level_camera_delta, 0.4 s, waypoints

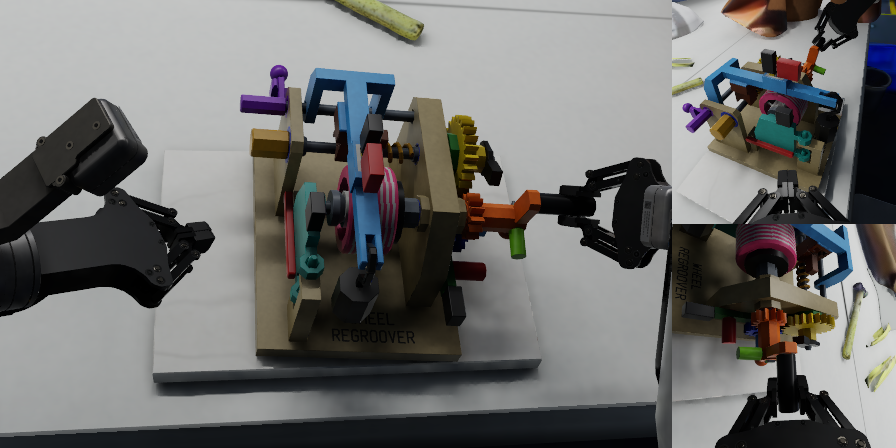R 320 593 466, -67 59 45, -5 -65 76, 18. L 11 582 387, 82 34 47, 49 0 -87, 0. Camera 750, 16 81 57, 98 -19 0

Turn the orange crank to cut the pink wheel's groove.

R502516478500500500482 L500500500
